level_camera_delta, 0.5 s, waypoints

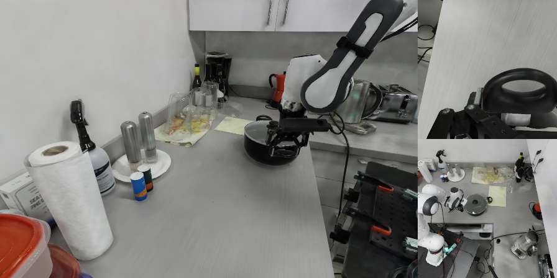R 275 401 623, 0 100 0, -100 0 1, 82. Camera 491, 0 47 88, 100 -1 0

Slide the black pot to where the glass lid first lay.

R478488455500500500460
